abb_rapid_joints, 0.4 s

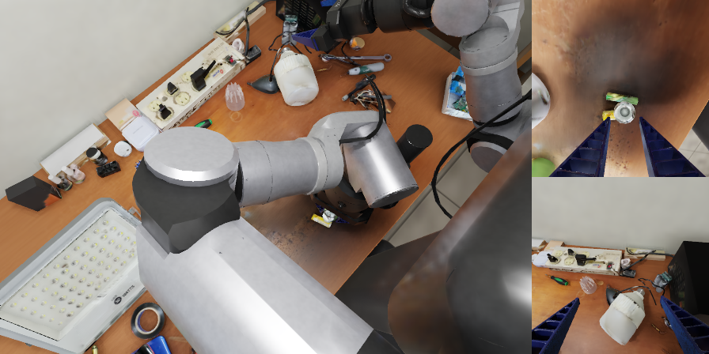R joints -12 -7 -6 -139 -15 87 -92, 444 -203 244, 81 16 -56, 18 -98 -2, 103. L joints -84 21 -100 -112 64 71 49, 171 -2 42, -1 0 -100, -98 -22 1, 37. Camera 154 213 720, 24 -25 -94, -71 -70 0
T_ROB_R: MoveAbsJ [-11.6,-7.3,-5.6,-138.6,-15.2,86.5,-91.5], vmax, fine, tool0;
T_ROB_R: g_MoveTo 103.4;
T_ROB_L: MoveAbsJ [-83.9,20.8,-99.6,-111.9,64.0,71.3,49.3], vmax, fine, tool0;
T_ROB_L: g_MoveTo 36.7;

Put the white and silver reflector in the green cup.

T_ROB_L: MoveAbsJ [-79.1,19.9,-99.4,-108.8,60.3,72.0,51.2], vmax, fine, tool0;
T_ROB_L: g_MoveTo 30.9;
